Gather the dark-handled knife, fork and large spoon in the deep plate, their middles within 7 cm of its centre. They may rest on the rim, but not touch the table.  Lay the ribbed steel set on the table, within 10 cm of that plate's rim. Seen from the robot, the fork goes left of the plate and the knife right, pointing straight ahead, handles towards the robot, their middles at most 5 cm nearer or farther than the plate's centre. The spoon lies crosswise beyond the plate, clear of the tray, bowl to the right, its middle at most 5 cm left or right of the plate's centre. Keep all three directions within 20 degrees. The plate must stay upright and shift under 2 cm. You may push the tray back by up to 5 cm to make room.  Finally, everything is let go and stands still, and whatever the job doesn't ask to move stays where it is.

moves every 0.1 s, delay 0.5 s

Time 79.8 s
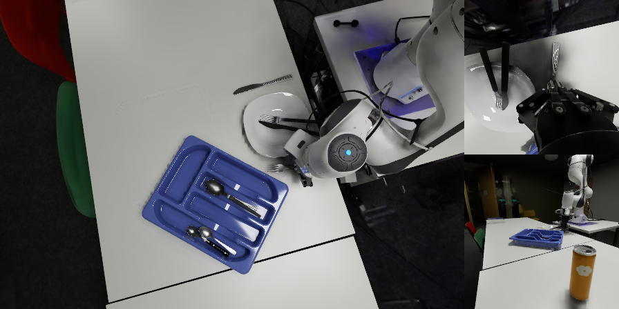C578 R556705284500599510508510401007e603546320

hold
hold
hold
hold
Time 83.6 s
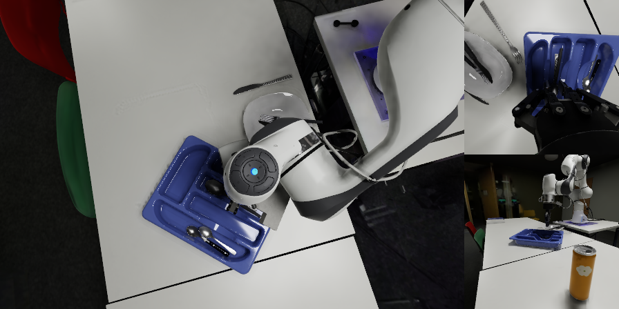C578 R508685262499600501454501411027e593554317

R496510492
R496511493
R497511494
R497509496
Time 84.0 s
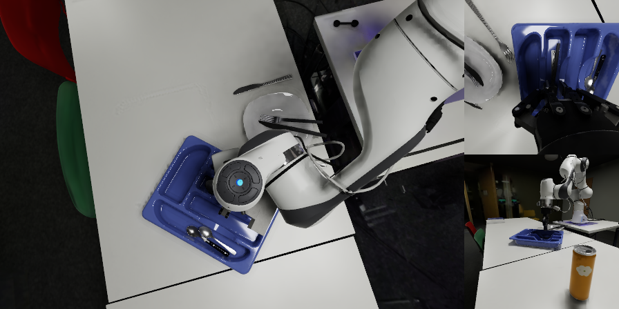C578 R506690261499600502453501412027e589559314

R498506497
R498502498
hold
R500497500
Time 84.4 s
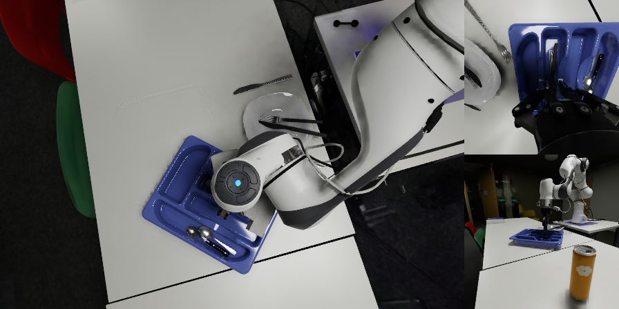C578 R506691260500600501451501413027e588560313

R501497500
R502498501
R502498501
R502498501
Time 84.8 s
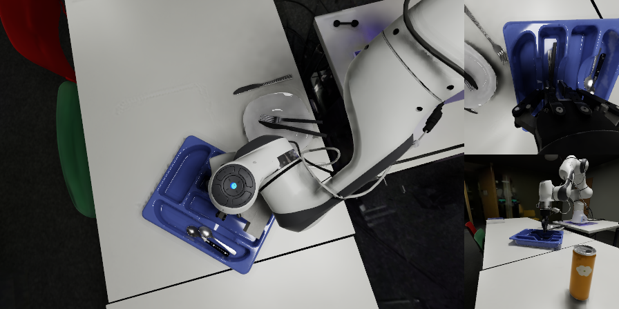C578 R505693259500600501451501413027e587562312

R502498501
R502498502
R502498502
R502498502
R502499502
R503499502
R503500502
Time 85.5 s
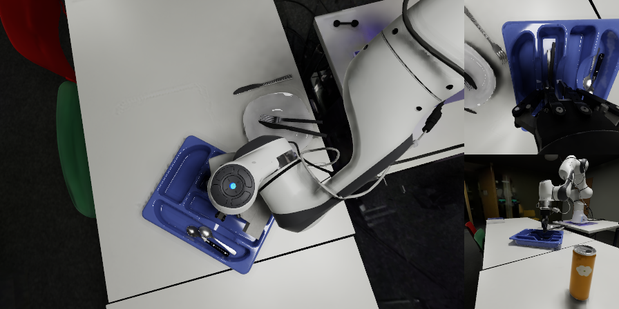C578 R504693259500600500451500413027e587562312

R502500501
hold
hold
hold
hold
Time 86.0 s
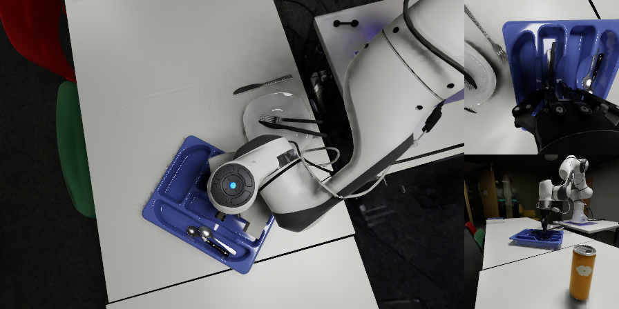C578 R505693259500600500451500413027e587562313

R502506498500502500500
R504513496500504500500
R504521495500505500500
R502527495500505501500
R498529495500504502500
R496529495500503502500
R495524495500503502500
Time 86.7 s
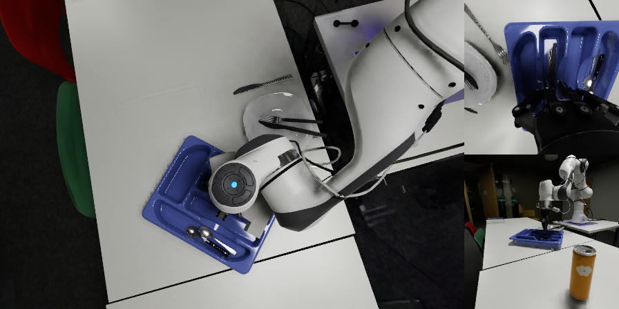C578 R506693259501600500451501413027e587562312

R495519495500503501500
R494515494500503501500
R494512494
R493511493500502502500
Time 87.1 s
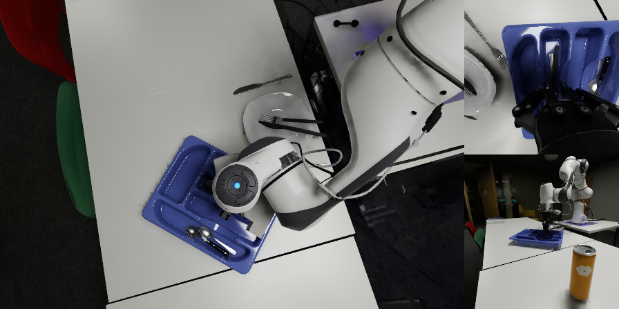C578 R507699259502600500450501414027e586564312

R493510493500502502500
R493510493
R493509494
R492508494
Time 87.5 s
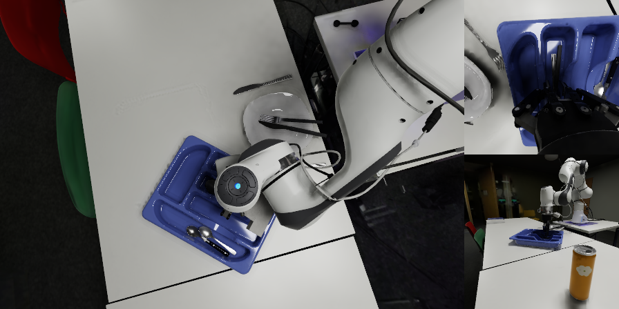C578 R508702260502600500449501414027e585565311

R492508494
R492507494
R493507494
R495505495
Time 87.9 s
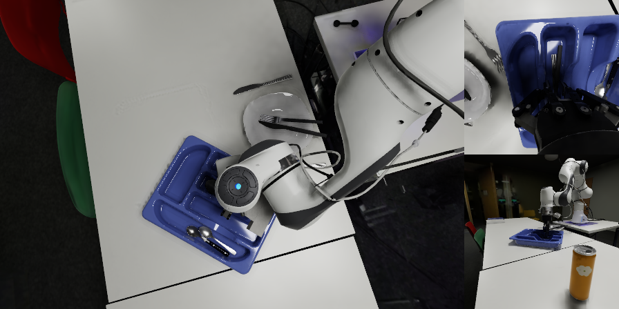C578 R508703260502600500449501414027e585566310

R496503497
R497501499
hold
R500500503
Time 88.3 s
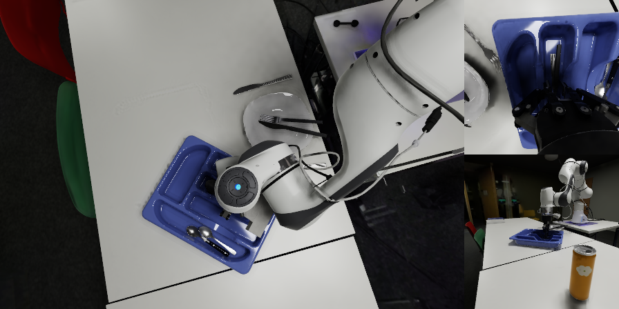C578 R507704259501600500448500414027e585567310

R501499503
R501499503
R501499502
R501499502
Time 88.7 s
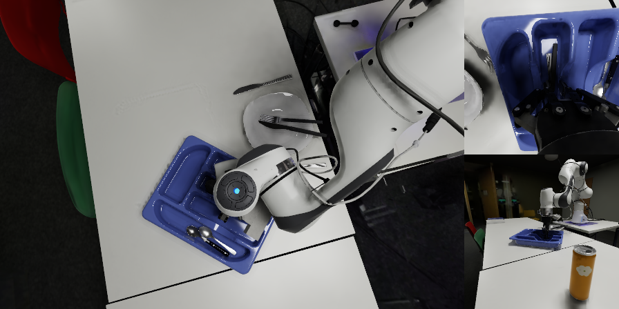C578 R506705257500600500448500415027e584568309

R502499502
R502499502
R502499501
R502499501
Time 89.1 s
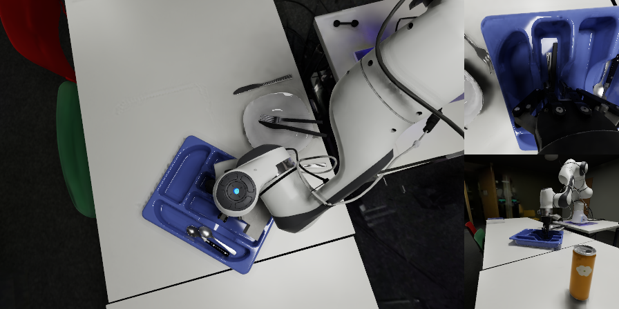C578 R506705258500600500448500415027e584568309

R502499501
R502499502
R502499502
R502499502
R502499501
R502499501
R502499501500500500473
R502499501500500500473
R502499501500500500476
R501499501500500500485
R500499500500500500489
R499499500500500500489
R499499499500500500489
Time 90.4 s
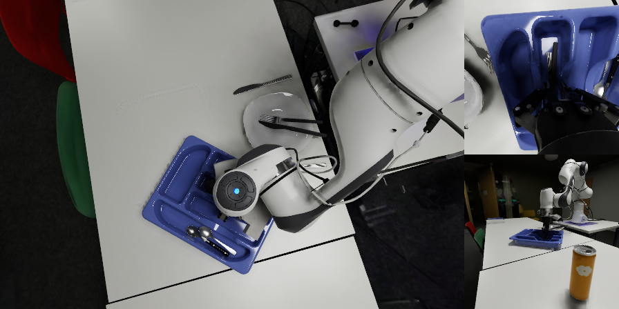C578 R506705258500600500448500415015e584568309

hold
hold
hold
hold
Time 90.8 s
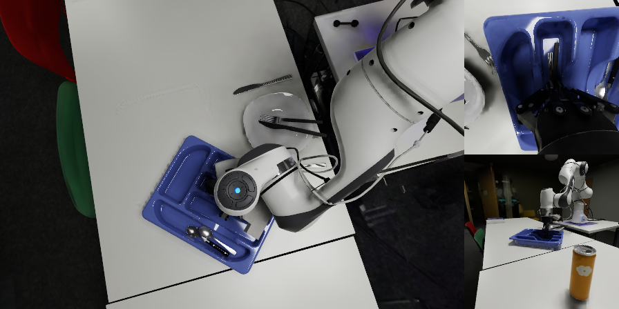C578 R507705258500600500448500415011e585567309

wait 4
R499493500
R499485500
R499468500
R499453500
R510440513499499499490
R522433526499498499490
R540447547498494496490
R555463563497491494490
R565481574496488492490
R570492577494486490490
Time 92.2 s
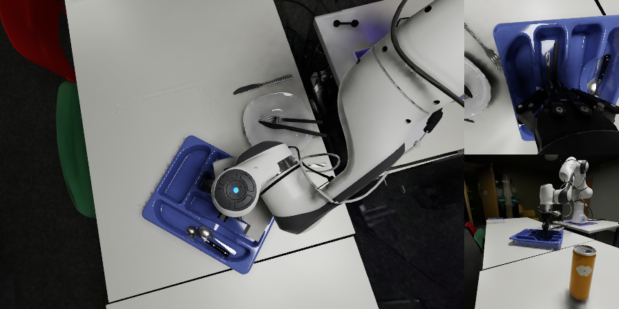C578 R506694257501600500448500415011e588562312

R570497575493485490490
R568499571492485490490
R561505563492487492490
R555510555493489494490
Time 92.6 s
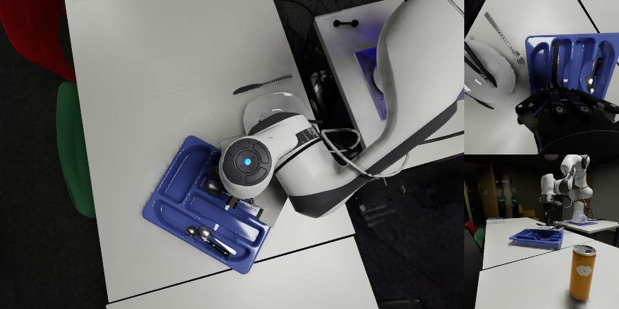C578 R516681271505600500453502412011e596549322

R542519540494491496490
R530525528495493498490
R516528515496495500490
R506529507496496501490
